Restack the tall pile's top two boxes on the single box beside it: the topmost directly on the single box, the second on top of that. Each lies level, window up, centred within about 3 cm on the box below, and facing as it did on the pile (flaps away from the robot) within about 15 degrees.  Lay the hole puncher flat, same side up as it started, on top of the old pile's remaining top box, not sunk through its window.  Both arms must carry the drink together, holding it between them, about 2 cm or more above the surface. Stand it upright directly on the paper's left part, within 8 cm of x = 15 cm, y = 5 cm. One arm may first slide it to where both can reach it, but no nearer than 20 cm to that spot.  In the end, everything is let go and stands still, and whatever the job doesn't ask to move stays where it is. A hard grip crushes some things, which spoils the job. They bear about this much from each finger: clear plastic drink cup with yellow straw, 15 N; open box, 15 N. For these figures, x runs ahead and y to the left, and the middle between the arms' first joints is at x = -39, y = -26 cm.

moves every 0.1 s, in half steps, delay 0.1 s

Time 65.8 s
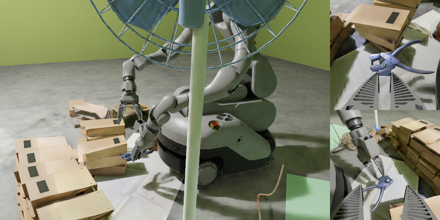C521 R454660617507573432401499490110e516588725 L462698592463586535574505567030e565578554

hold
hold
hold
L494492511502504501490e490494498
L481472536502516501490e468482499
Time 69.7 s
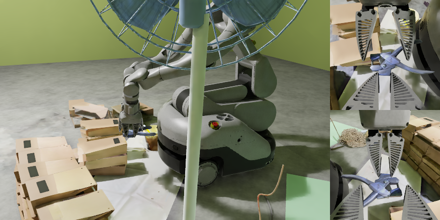C521 R455670615507572431401497487110e517590721 L456671604492591540599504512030e536550555

R497512501
R495510502
R495506502
R495502502
hold
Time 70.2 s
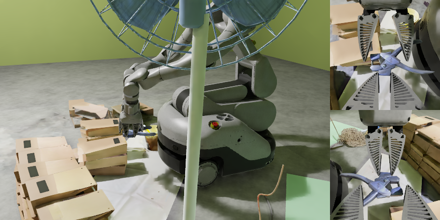C521 R455671615507572431401497487110e517590721 L456671604492591540599504512030e536550555

hold
hold
hold
R500500500499500502493
R500500500499500502493
R502502501500500500486
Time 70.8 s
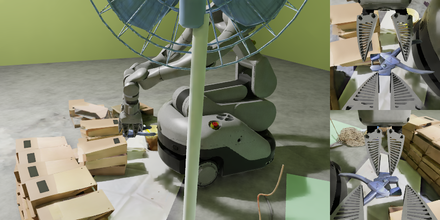C521 R455671615506572431401496487103e517590721 L456671604492591540599504512030e536550555

R499502502500500500486
R499500502500500500486
R500500500500500500486
R500500500500500500486
R502500501500500500486
